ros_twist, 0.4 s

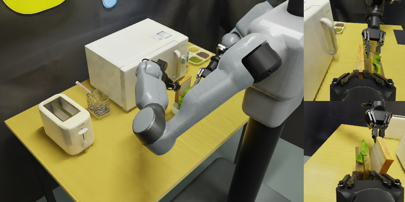R 371 -53 99, -4 87 -49, 98 12 14, 29. L 408 33 144, 8 -76 -64, -99 -12 2, 12. Camera -313 924 1018, 54 -54 -64, -70 -71 0

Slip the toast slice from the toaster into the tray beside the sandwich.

right_twist: {linear: {x: 0.000, y: 0.000, z: 0.000}, angular: {x: 0.00, y: 0.00, z: 0.00}}
right_gripper: {position: 0.000}
left_twist: {linear: {x: 0.000, y: -0.006, z: -0.019}, angular: {x: 0.00, y: 0.00, z: 0.00}}
left_gripper: {position: 0.000}
